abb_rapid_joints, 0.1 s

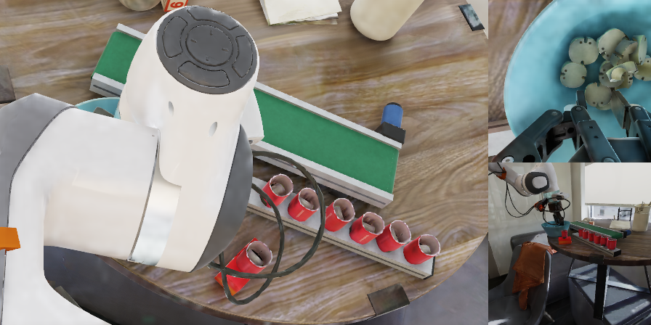R joints 7 6 -20 -116 2 133 20, 607 -142 27, 16 -4 -99, 55 83 5, 34. Camera 298 0 711, 40 -34 -85, -14 -94 31
MoveAbsJ [6.7,6.4,-20.3,-115.7,2.2,133.2,20.2], vmax, fine, tool0;
g_MoveTo 33.6;

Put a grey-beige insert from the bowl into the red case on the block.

MoveAbsJ [6.7,6.4,-20.2,-115.8,2.1,133.3,20.5], vmax, fine, tool0;
g_MoveTo 30.3;
